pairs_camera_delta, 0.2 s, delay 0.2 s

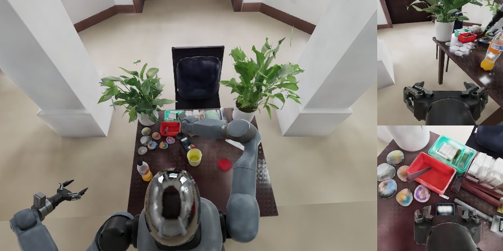R -38 69 1414, -15 26 95, 87 -43 26, 70. L -606 329 1163, 38 -29 88, 90 34 -28, 103. Camera 1299, -2 -55 -84

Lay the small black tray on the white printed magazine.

R: position x=+16 y=+12 z=-15 rotation rx=-0.2 ry=-0.3 rz=+0.4 grip=+9
